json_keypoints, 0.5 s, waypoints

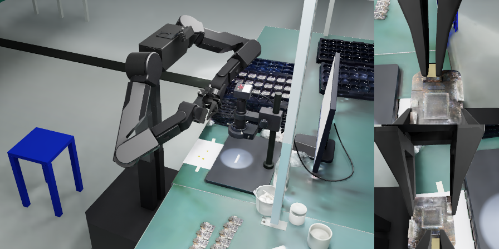R 321 -77 227, 1 75 -66, 100 -3 -3, 6. L 318 -36 203, 0 -89 -46, -100 1 0, 35. Base. Camera 968 -1564 1295, -36 74 -56, 90 43 0
{"right": {"points": [320.5, -167.2, 305.8, 308.2, -76.3, 227.3, 334.3, -77.1, 226.6]}, "left": {"points": [318.7, 70.5, 259.0, 290.7, -35.7, 203.3, 346.1, -35.9, 203.5]}, "base": [0.0, 0.0, 0.000]}

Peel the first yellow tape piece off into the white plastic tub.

{"right": {"points": [320.1, -166.7, 316.3, 311.3, -76.4, 237.2, 331.2, -77.0, 236.7]}, "left": {"points": [317.5, 70.4, 261.2, 308.4, -35.9, 205.3, 328.4, -35.8, 205.5]}}
